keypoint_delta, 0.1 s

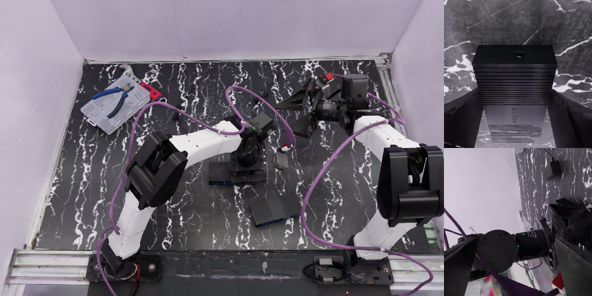R 148 772 539, -89 30 35, 27 95 -13, 86. L 30 938 450, 18 98 1, 0 2 -100, 65. Camera 959, -2 87 50, 100 3 0

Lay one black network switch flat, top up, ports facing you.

R500500500499496501501504499 L497503498495499535496502453
